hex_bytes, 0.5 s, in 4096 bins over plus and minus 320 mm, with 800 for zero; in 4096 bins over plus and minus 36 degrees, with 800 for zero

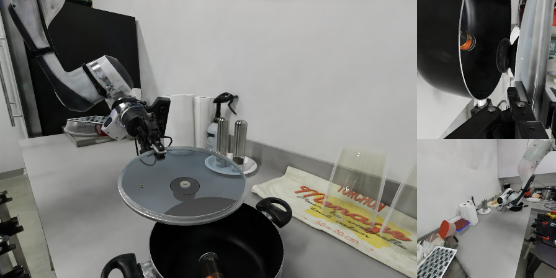R -109 182 453, 60 36 -72, 23 -93 -28, 15. Camera 391, 1 30 95, 100 -3 0

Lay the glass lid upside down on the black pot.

8038088F17298527C4FF8
